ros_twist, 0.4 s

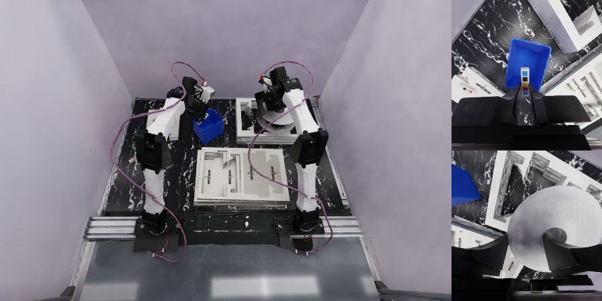R 503 -184 186, 44 20 -87, 39 -92 -1, 79. L 485 138 158, 42 -40 -81, -66 -75 3, 16. Camera -191 35 956, 52 -2 -85, 0 -100 2

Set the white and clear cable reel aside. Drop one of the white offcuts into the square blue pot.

right_twist: {linear: {x: 0.000, y: 0.000, z: 0.004}, angular: {x: 0.00, y: 0.00, z: 0.00}}
right_gripper: {position: 0.038}
left_twist: {linear: {x: -0.002, y: -0.011, z: -0.062}, angular: {x: 0.00, y: -0.01, z: -0.01}}
left_gripper: {position: 0.000}
